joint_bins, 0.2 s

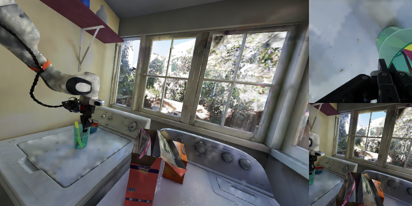R joints 2 15 6 -114 1 130 17, 599 94 132, 1 4 -100, 17 98 4, 4. Camera 263 -471 418, 92 37 -8, 38 -91 17

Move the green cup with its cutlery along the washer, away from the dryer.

128 124 128 131 128 121 128 1
